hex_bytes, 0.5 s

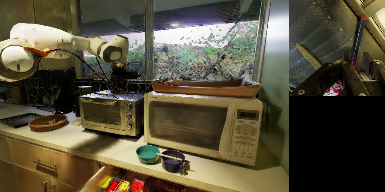R -182 149 948, -19 91 37, -88 0 -47, 30. Camera 438, 0 18 98, 100 1 0

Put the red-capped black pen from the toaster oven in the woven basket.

810808833800800800A86
